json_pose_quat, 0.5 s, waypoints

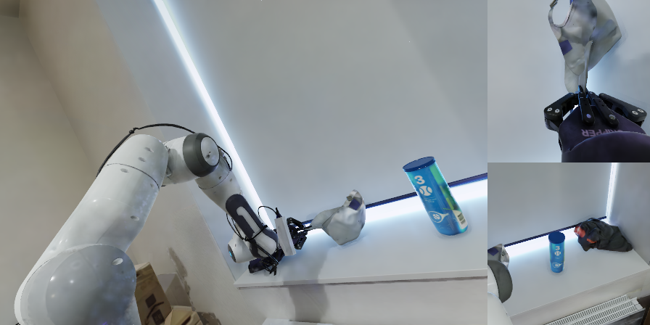R 729 276 80, 94 -20 -26, -28 -5 -96, 4. Camera 35 -463 410, 60 80 3, 72 -52 -45
{"arm": {"position": [0.729, 0.276, 0.080], "rotation": [0.356, -0.531, 0.591, -0.492], "gripper": 0.004}}

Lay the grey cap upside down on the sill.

{"arm": {"position": [0.731, 0.277, 0.073], "rotation": [0.357, -0.524, 0.586, -0.504], "gripper": 0.000}}
